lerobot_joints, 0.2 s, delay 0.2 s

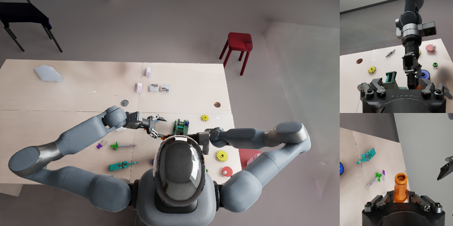R joints 41 38 -112 115 -19 19 29, 341 44 211, 8 97 -23, 21 21 95, 27. L joints -52 -16 80 -126 -59 22 40, 360 47 304, 16 -75 -65, -97 0 -23, 80. Camera -116 27 1247, 52 0 -85, 2 -100 1
{"right_j1.pos": 41.0, "right_j2.pos": 38.4, "right_j3.pos": -111.8, "right_j4.pos": 115.4, "right_j5.pos": -18.7, "right_j6.pos": 19.0, "right_j7.pos": 28.8, "right_grip.pos": 26, "left_j1.pos": -52.1, "left_j2.pos": -15.5, "left_j3.pos": 79.8, "left_j4.pos": -126.4, "left_j5.pos": -58.5, "left_j6.pos": 22.1, "left_j7.pos": 39.8, "left_grip.pos": 77}

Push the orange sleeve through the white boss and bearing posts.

{"right_j1.pos": 45.2, "right_j2.pos": 40.1, "right_j3.pos": -109.9, "right_j4.pos": 108.6, "right_j5.pos": -33.0, "right_j6.pos": 28.2, "right_j7.pos": 33.3, "right_grip.pos": 0, "left_j1.pos": -52.1, "left_j2.pos": -15.5, "left_j3.pos": 79.8, "left_j4.pos": -126.4, "left_j5.pos": -58.5, "left_j6.pos": 22.1, "left_j7.pos": 39.8, "left_grip.pos": 78}
